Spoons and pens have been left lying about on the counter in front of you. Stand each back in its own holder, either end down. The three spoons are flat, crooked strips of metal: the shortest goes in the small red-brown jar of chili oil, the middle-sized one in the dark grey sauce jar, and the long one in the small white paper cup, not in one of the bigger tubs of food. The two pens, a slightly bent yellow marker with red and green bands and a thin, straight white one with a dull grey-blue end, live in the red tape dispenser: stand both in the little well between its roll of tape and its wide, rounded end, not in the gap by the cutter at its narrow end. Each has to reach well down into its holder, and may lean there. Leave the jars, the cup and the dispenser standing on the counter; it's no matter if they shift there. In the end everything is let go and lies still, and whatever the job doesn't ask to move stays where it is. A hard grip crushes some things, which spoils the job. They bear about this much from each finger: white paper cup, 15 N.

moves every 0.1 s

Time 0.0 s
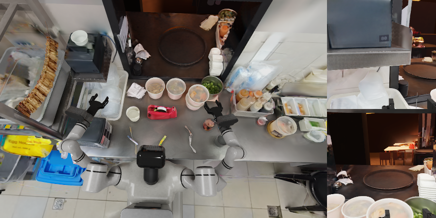C566 R572734366479528594598502522062e570751260 L411729372529523593596498471062e407752269

R492502496500496497463
R485504492499492495463
R477509488498487492475
R473512486498484490493
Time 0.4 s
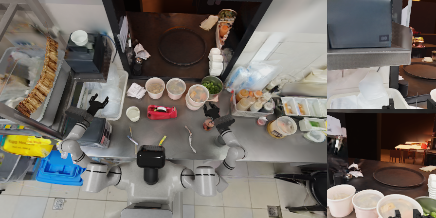C566 R567735363471530591595495532027e572750259 L411729372529523593596498471062e407752269

R472515484498483490500
R473516484499484490500
R473518485498484490500
R473518485498484490500
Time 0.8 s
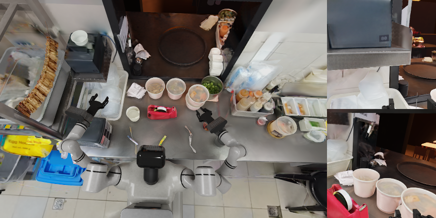C566 R555742357455538581583482554026e575748258 L411729372529523593596498471062e407752269

R473518485498483490500
R473518485498483490500
R474519486498484490500
R474519486499484490500
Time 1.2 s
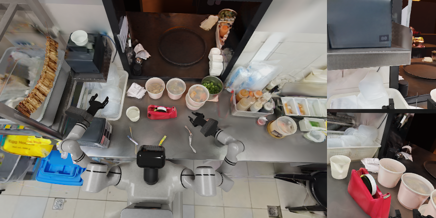C566 R543751350443549566561472574026e578746260 L411729372529523593596498471062e407752269

R475520486499483490500
R476520487498483490500e508494510
R476521487498484489500
R477521487499484489500
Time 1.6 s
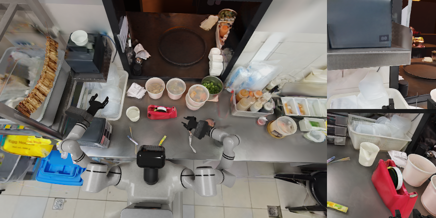C566 R533758346437558552540467585026e580745263 L411729372529523593596498471062e407752269

R477521487499483489500
R477521487498484489500
R477521487499484489500
R477521487499483489500
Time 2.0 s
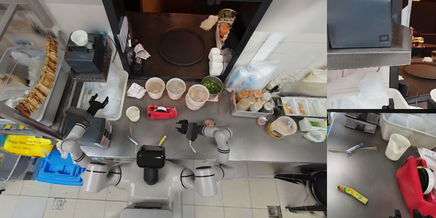C566 R522768339437570534510464593026e580743271 L411729372529523593596498471062e407752269

R477522488498483490500
R477522488499483490500
R480520489499484489500
R481518490499484489500
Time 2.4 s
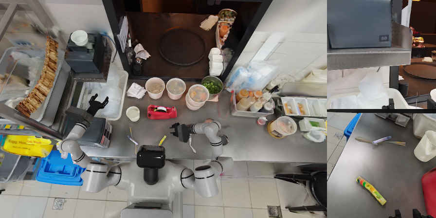C566 R515777334441579519486467593026e578742279 L411729372529523593596498471062e407752269

R484515492499483490500
R486513493499483490500
R490511495499483489500
R491509496499483489500
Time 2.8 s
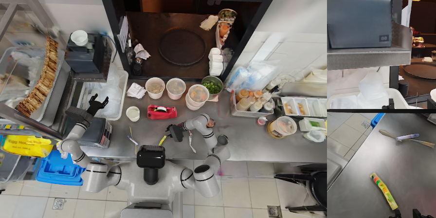C566 R509783331452588502456474586026e573737292 L411729372529523593596498471062e407752269

R493507497499483489500
R495506497499483490500
R496505498499483490500
R496504498499484489500
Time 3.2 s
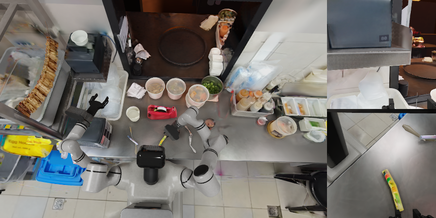C566 R507786330465593492436483575026e568732302 L411729372529523593596498471062e407752269

R495504498499484489500
R495504498499483490500
R496504498499483490500
R497505498499483489500e475479518
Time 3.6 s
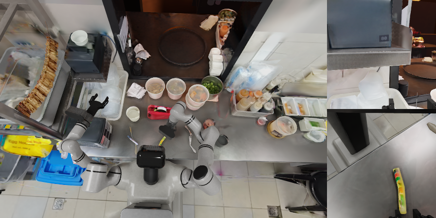C566 R506788329485597483417497555026e558725311 L411729372529523593596498471062e407752269

R497503499500490494500e486486511
R497499501500497499500
hold
hold
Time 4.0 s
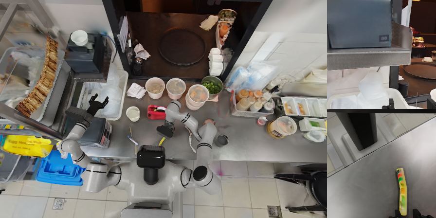C566 R505789329489598482414500551026e554722314 L411729372529523593596498471062e407752269

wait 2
R499502498
R498504497
R498505496
R498506496
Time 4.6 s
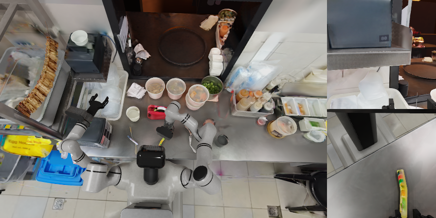C566 R505790328489598482414500550026e554723313 L411729372529523593596498471062e407752269

R498506496501501500500
R498505497
R499506498
R499508498
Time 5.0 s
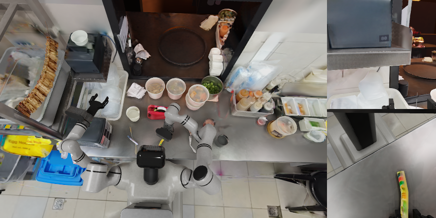C566 R504792327489598483414499551026e555724312 L411729372529523593596498471062e407752269

R499506498
R499504499e501498501
R500504499e502497501
R500503500
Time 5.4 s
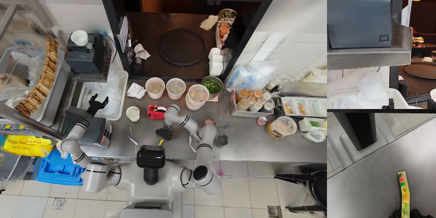C566 R504793326489598483414499551026e555724312 L411729372529523593596498471062e407752269

R500503499
R500504499
R500505499
R499505499
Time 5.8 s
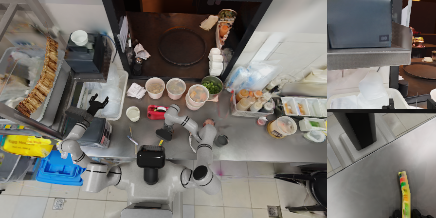C566 R504794326489598483414499551026e555724312 L411729372529523593596498471062e407752269

R499504499
R500500500
hold
R500499500
hold
R500501500500500500490
R500502500500500500490
R500502499500500500493
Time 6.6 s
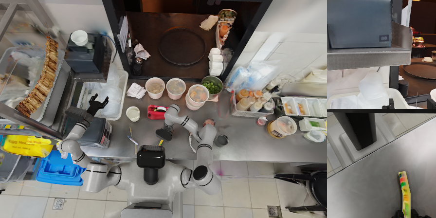C566 R504795326489598483414499551016e555725312 L411729372529523593596498471062e407752269

R500503499
R499502499500500500485
R499502500500500500485
R500501500500500500489
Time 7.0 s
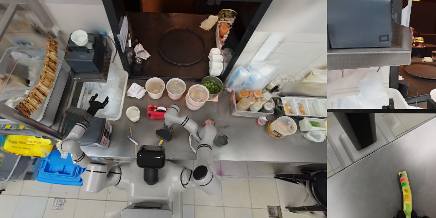C566 R504795326489598483414499551012e555724312 L411729372529523593596498471062e407752269

R500501500500500500489
R499488501502499500489
R498474502503497501490
R494457508507491503490
R491449513511487504490
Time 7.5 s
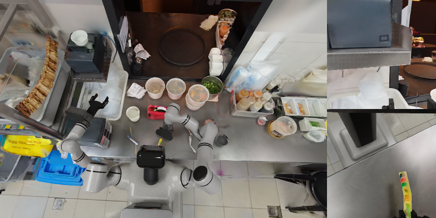C566 R503785327488598487411495546012e556721314 L411729372529523593596498471062e407752269

R488448520513485504490
R487450524513485504490
R486457528513486504490
R485464530513486504490e501468508
